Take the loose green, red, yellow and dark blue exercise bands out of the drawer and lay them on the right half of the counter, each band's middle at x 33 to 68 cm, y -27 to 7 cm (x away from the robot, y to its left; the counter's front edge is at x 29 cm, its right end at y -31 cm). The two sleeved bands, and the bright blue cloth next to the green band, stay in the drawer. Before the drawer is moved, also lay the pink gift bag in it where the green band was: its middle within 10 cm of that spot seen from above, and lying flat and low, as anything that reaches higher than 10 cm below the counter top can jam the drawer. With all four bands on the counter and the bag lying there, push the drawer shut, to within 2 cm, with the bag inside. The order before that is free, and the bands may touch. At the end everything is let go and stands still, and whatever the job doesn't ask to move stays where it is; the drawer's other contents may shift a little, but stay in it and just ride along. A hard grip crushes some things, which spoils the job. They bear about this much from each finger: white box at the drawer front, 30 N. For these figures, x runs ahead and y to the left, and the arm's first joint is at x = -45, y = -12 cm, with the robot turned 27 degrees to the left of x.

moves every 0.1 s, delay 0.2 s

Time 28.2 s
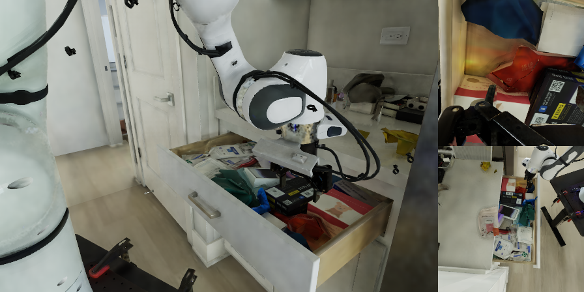C522 R550592392510598515429496571087e466455339

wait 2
R501514500
R502529501
R504543502
R504538503
R505541504
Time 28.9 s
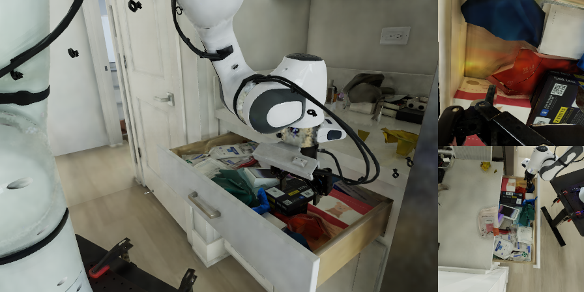C522 R550597392510598515429497570087e469457340

R507540506
R507536506
R507534506
R507530506
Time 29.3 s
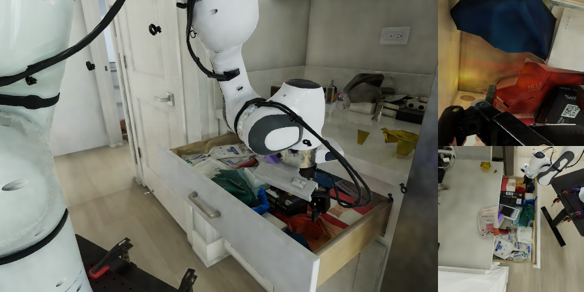C522 R551609392509599514429497570087e476462345

R507525505
R505520504
R504516503
R503513503
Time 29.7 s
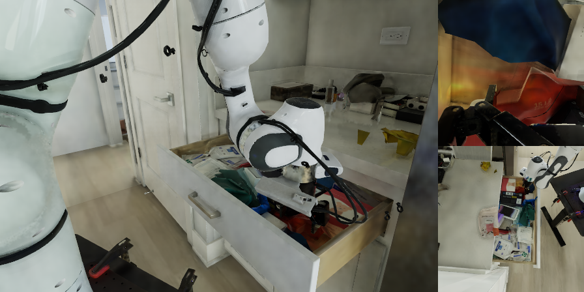C522 R552618393509599514429497570087e482467348

R500513501
R499515500
R499513500
R500508501
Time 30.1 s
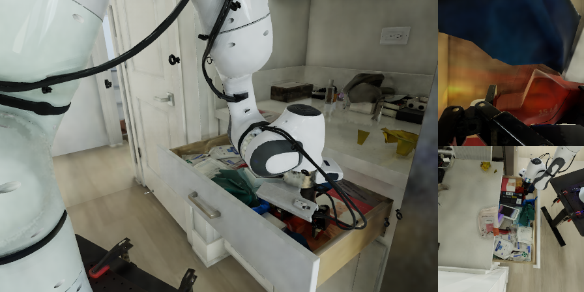C522 R552621393509599514429496570087e484470349

R500504501
R501500500501501499482
R502497500501501499482
R502497500501501499460
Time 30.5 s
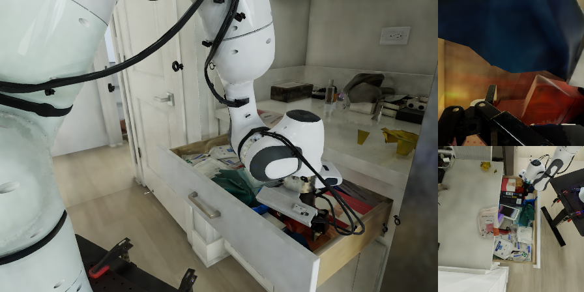C522 R553623393509598515429496570085e486471349

R501497500501501500460
R501497500501501500460
R501497500501500500460
R500498500500500500460
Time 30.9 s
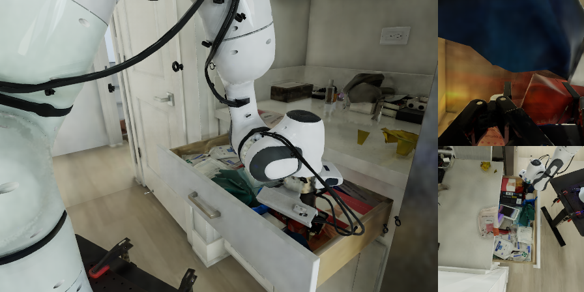C522 R553623393510598515429496571048e486471349

R500498500500500500460
R500498500500500500460
R499498500500500500460
hold
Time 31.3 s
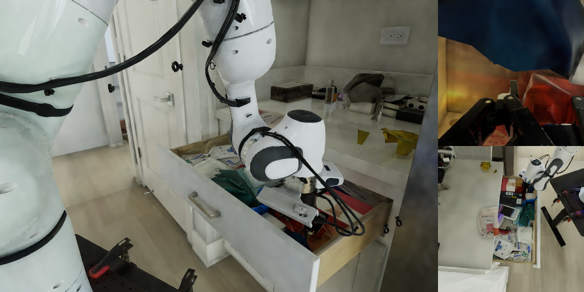C522 R553623393510598515429496571045e486471349

hold
hold
hold
hold
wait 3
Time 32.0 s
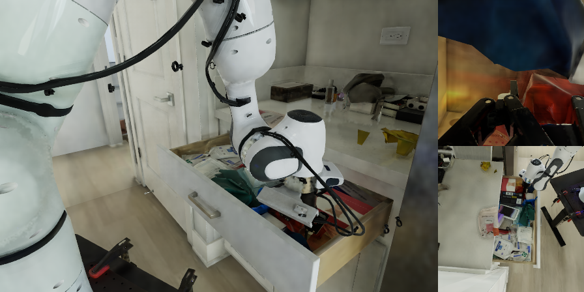C522 R554622393510598515429496571044e486471349

hold
hold
hold
hold
